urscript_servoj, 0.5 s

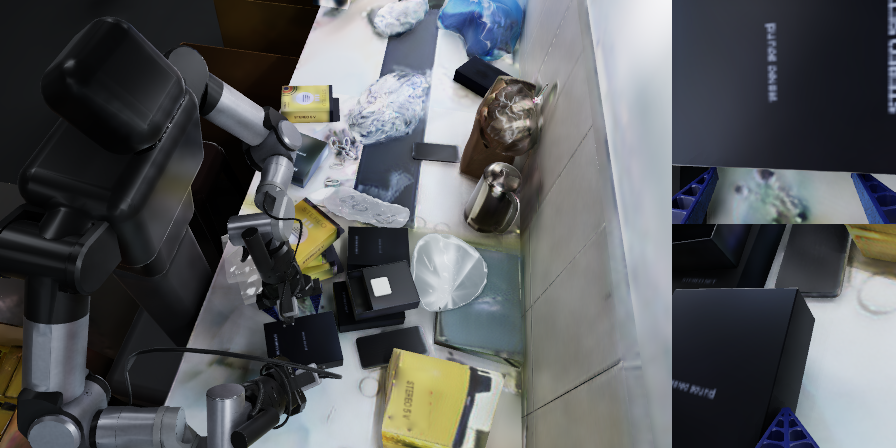R joints -7 -44 8 -100 -80 60 -118, 366 -196 91, 37 64 -67, 59 -72 -36, 0. L joints -47 20 -61 -108 27 85 75, 309 -68 91, 29 -30 -91, -90 -41 -16, 90. Camera 491 -474 1159, -11 54 -84, 98 21 0
servoj([-0.1249, -0.7749, 0.1438, -1.7415, -1.3931, 1.0472, -2.0579]) # right
rq_move(255) # right
servoj([-0.8241, 0.3473, -1.0666, -1.8868, 0.4714, 1.4789, 1.3075]) # left
rq_move(34) # left

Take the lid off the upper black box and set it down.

servoj([-0.0779, -0.7529, 0.1382, -1.6606, -1.4433, 1.0263, -2.1881]) # right
servoj([-0.7897, 0.2896, -1.1311, -1.8085, 0.3973, 1.4122, 1.2847]) # left
rq_move(32) # left
